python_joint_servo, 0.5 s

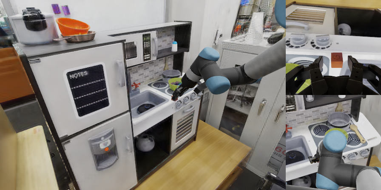R joints -212 -62 106 -159 -73 149, 676 -184 32, 50 2 -87, -5 100 0, 52. Camera 225 445 464, 67 -57 -48, -67 -75 -5
arm.servo_j([-3.703, -1.082, 1.856, -2.781, -1.281, 2.596])
arm.gripper.move(0.052)

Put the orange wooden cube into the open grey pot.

arm.servo_j([-3.696, -1.067, 1.845, -2.787, -1.284, 2.602])
arm.gripper.move(0.012)
